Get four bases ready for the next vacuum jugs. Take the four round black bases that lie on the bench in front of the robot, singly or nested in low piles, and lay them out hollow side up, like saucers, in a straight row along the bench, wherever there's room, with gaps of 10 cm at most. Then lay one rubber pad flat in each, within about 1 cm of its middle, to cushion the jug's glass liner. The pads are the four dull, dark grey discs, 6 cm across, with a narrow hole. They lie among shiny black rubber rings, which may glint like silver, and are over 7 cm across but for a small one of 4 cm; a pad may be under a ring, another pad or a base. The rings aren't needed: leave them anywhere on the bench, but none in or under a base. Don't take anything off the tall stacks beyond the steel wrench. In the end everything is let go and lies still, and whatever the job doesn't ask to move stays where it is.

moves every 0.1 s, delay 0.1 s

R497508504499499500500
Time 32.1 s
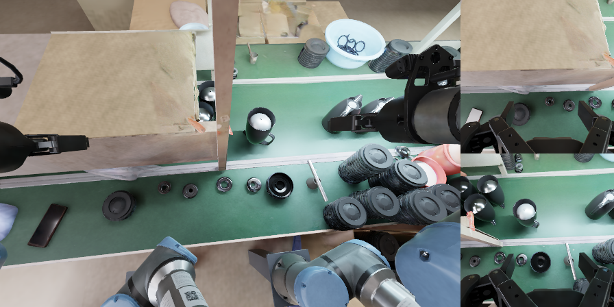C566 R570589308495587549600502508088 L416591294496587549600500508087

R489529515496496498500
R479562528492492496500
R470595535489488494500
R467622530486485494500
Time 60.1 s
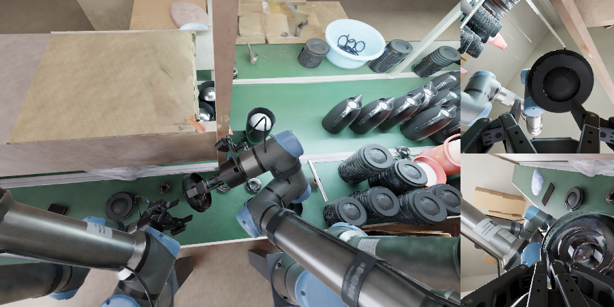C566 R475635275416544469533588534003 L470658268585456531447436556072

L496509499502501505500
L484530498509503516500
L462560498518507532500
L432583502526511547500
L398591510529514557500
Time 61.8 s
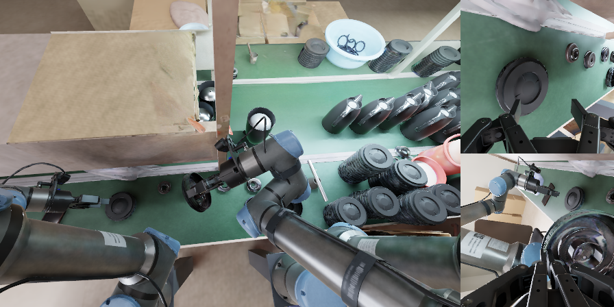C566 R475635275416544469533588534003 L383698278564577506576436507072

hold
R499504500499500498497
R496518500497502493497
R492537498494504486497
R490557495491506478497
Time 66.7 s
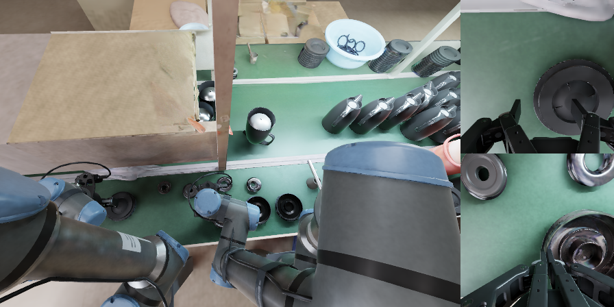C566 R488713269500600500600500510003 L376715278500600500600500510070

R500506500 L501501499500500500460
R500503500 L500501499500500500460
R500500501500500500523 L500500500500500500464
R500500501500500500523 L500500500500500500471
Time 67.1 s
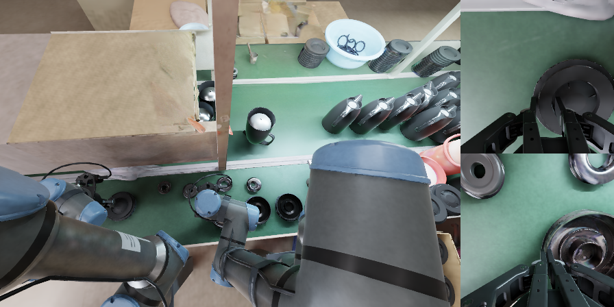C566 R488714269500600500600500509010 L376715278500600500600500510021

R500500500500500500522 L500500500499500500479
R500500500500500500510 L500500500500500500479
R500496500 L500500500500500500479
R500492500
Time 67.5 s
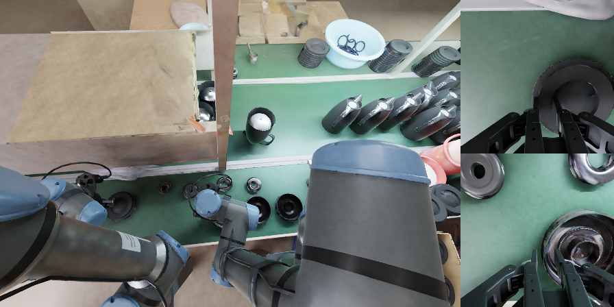C566 R488714269500600500600500509026 L376715278500600500600500510021

R499486500 L500496500
R498484500500500501500 L500492500
R496483500500500504500 L500487500500500498490
R496484500500500507500 L500485501500500496490
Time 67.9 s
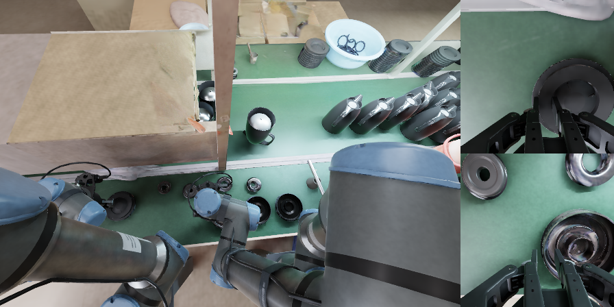C566 R488709269499600500600501509026 L377713278501600500600499510021

R495484500499500509500 L502483501501500489490
R495484500499500509500 L504484501501500484490
R494484500499500510500 L505484501502500480490
R494484500500499510500 L506486501502500479490
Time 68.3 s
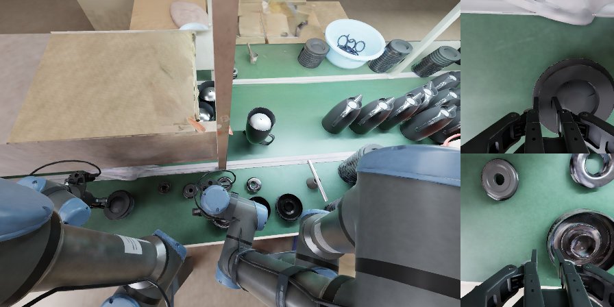C566 R486704269487599499599513509026 L378707278519598501598481509021

R494484500500499510500 L506485501502500478490
R494484499500499509500 L506486501501500478490
R495484499499500510500 L507486501501500478490
R495484499499500510500 L507487501502500478490
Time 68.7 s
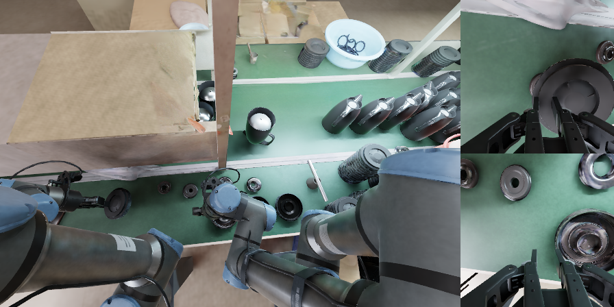C566 R484698269475597498596525509026 L381702278545589504589454509021

R495486500499500509500 L506488501502500480490
R495487500500500507500 L504489501501500482490
R497492500500500504500 L502494500500500490490
R499496500 L501498500500500496490
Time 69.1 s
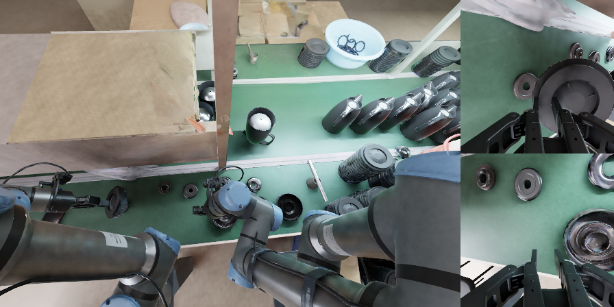C566 R482694269467594497594534509026 L383698278564576506576436507021

hold
hold
hold
R501496499498502503500
R503485498494507508500
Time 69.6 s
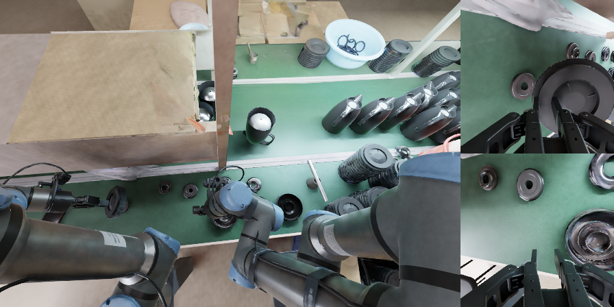C566 R482693269466594497594534508026 L383698278564577506576436507021

R507469496488515515500
R510453495483520522500
R514442493480522526500
R518437491480521527500
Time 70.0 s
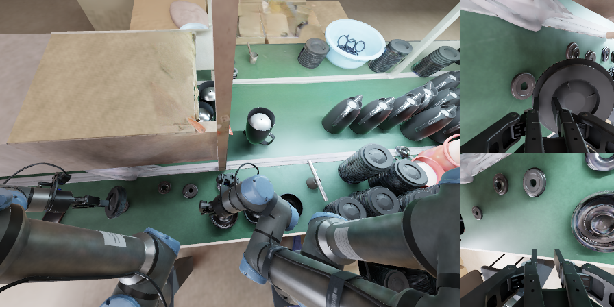C566 R485679267443581489582554480026 L383698278564577506576436507021

R520438489482518524500
R519449489486513520500
R513466492491507513500
R506485496496503506500
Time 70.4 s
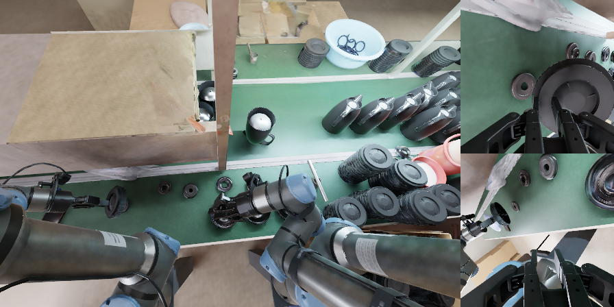C566 R492659264422561487560566455026 L383698278564577506576436507021

R501496499
hold
hold
hold
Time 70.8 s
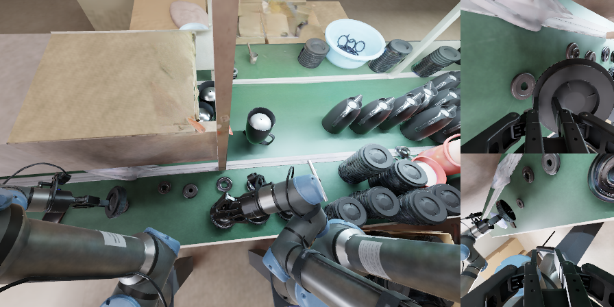C566 R492658264421560487559567454026 L383698278564577506576436507021

L511503498499499496490
L542511493495499486490
L586517484488497471490
L625513474481497458490
L646495465474495448490
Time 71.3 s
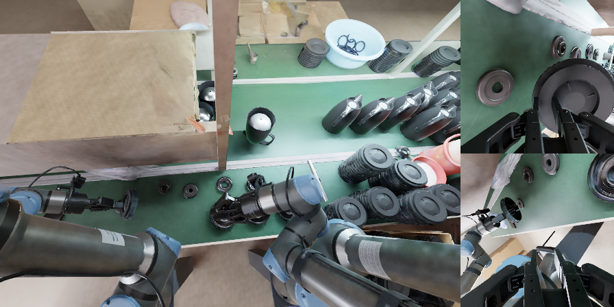C566 R492658264421560487559567454026 L409703275584554501553417518021

L650470460468495443490
L639444460462496442490
L616426466460498445490
L588419475460500450490
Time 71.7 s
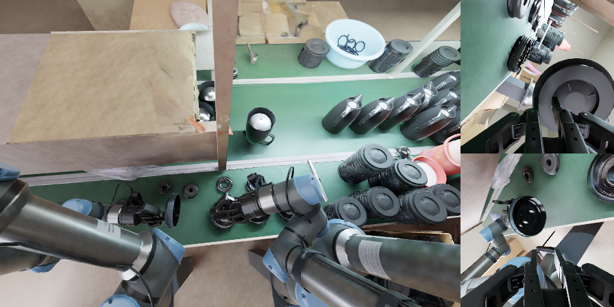C566 R492658264421560487559567454026 L461686262598482498486418556021

L560424484463501457490
L537439492469502467490
L519461497480502479490
L507483500491501491490
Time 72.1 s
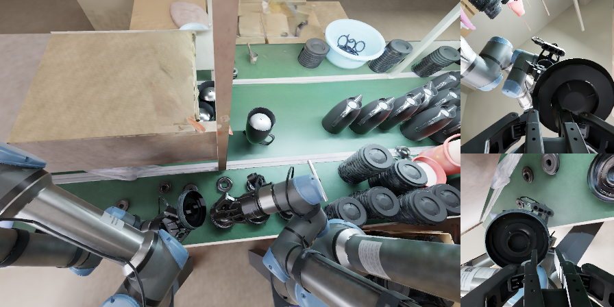C566 R492658264421560487559567454026 L478662259580441513457459580021

L502496500498500498490
hold
hold
hold
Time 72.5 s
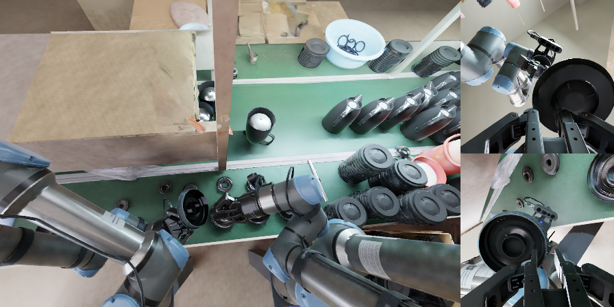C566 R492658264421560487559567454026 L478661259579440513456461581021

hold
R497502499
R494505499
R491508498
R489509499
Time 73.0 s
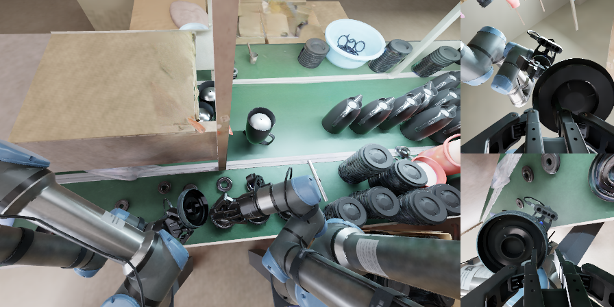C566 R490660263421560487559567454026 L478661259579440514456461581021

R488510498
R488510499
R493506499
R494505499
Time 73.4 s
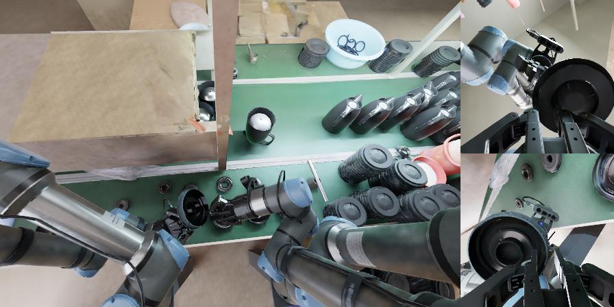C566 R487663262421560487559567454026 L478661259579440514456461581021

R493504499
R494504499
R498502500
R500500501500500500474
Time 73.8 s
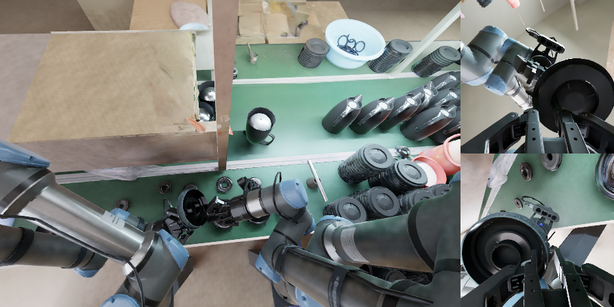C566 R485664262421560487559567454026 L478661259579440514456461581021

R500500501500500500474
R500499500500500500476
R500499500500500500492
hold
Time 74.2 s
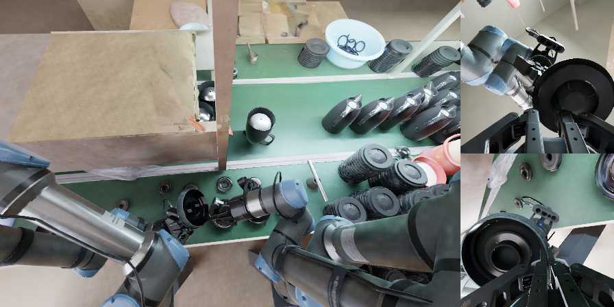C566 R485664262422560487559566454004 L478661259579440514456461581021

hold
L500501500500500500540
L500501500500500500540
L500501500500500500540
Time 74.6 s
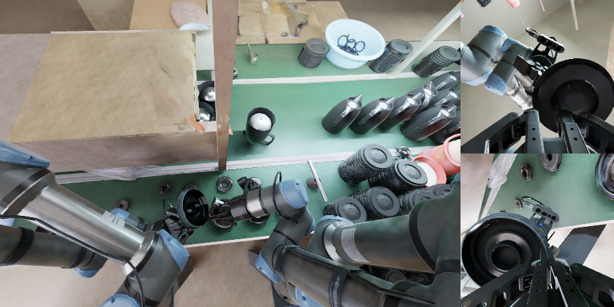C566 R485664262421560487559566454003 L478661259579440514456461581031

L500500500500500500540
R503498500 L500500500500500500526
R506496501 L500500500500500500513
R506496501
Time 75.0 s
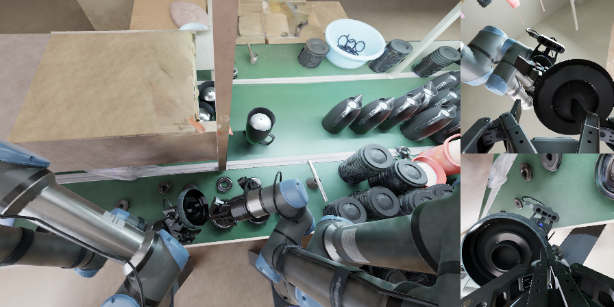C566 R486664262421560487559566454003 L478661259579440514456461581071

R506496501 L498499500
R505496500 L497497500
R506495501 L496496499
R505496500 L497496499
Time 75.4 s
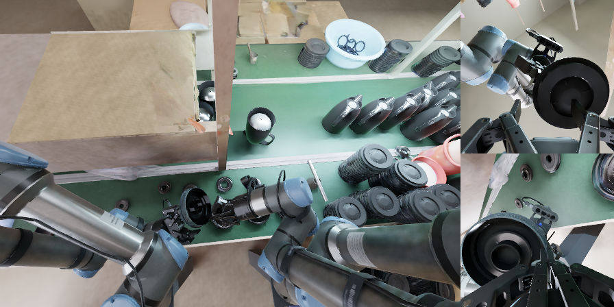C566 R488662263421560487559566454003 L477661259579440514456461581071

R504497501 L498498499
R507495501 L496495499
R510493501 L493492499
R512491501 L492491499
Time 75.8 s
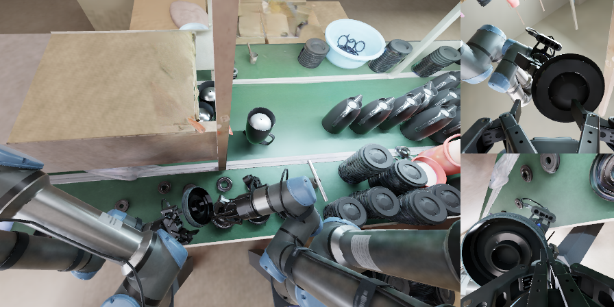C566 R490660263422560487559566454003 L476659259579440514456461581071

R510492501 L493492499
R506496501 L496495499
R502498501 L498497499
hold
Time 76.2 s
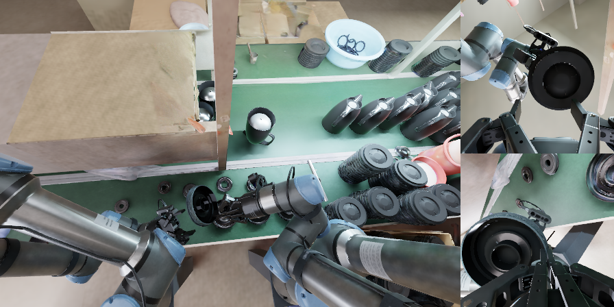C566 R493658263421560487559566454003 L474657258579440514456461581071

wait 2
L499506500502501503500
L493522500507502511500
L481546501513503524500
L463567505518504536500
L438581512521504546500
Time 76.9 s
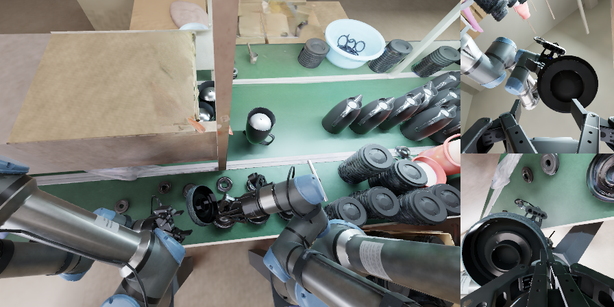C566 R493658264421560487559566454003 L468671258592461505471442576071

L411583521521504553500
L384574529520503558500
L365554533516501559500
L357530533513500556500
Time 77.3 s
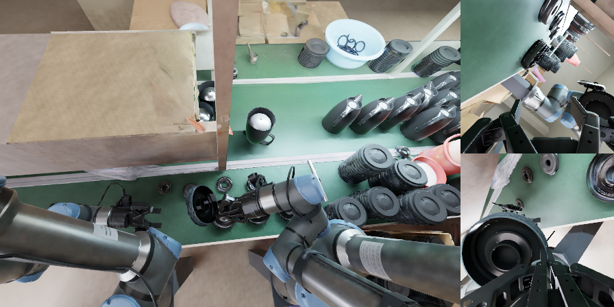C566 R493658264421560487559566454003 L422700267592540500532426559071

L364506528510498549500
L388491522507497539500
L427488513505497525500
L468493505502499511500
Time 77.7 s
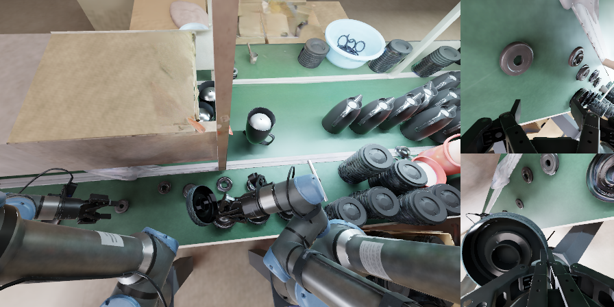C566 R493658264421560487559566454003 L386699273565576506560444556071

L492498501
hold
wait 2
R497507501499500497497
R488524504496501489497
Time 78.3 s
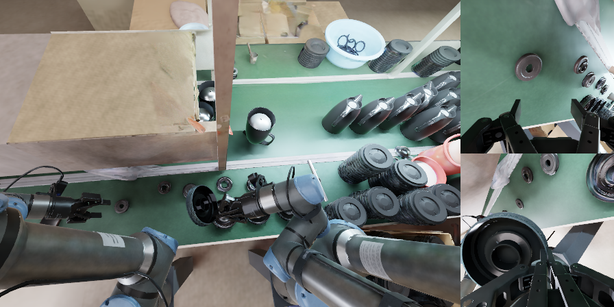C566 R493659264422561486559566454003 L385698273564576506561444556071

R478548505494501478497
R471569504493501468497
R472581499497500460497
R476582495502499457497
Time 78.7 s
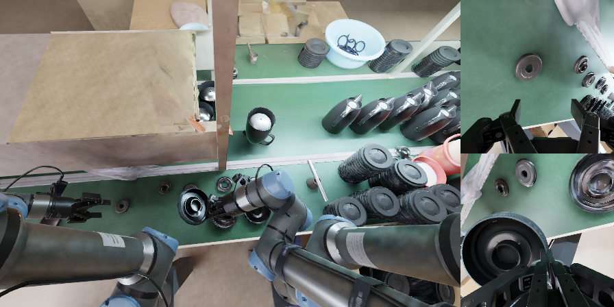C566 R484681265448584483578538450003 L385698273564576506561444556071

R482574492508498458497
R488560493512496464497
R492543494513495471497
R496525496510496482497
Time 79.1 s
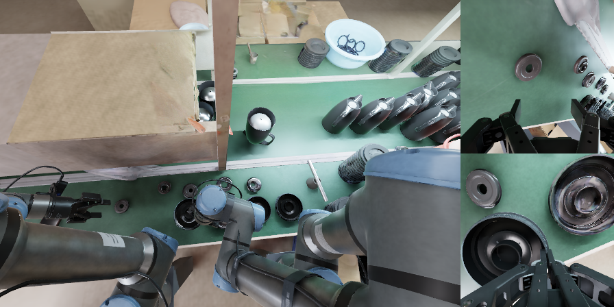C566 R479704262493600496590504457003 L385698273564576506561444556071

R498511498505499492497
R500503499
hold
hold
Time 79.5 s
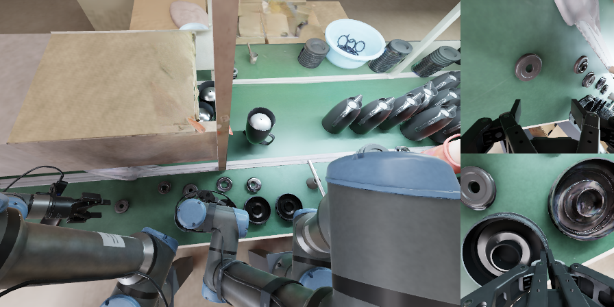C566 R478707261500600500591500459003 L385698273564576506561444556071

hold
L500501500499499501500
L501506500497498504500
L502513501494497508500
L503520502491495512500
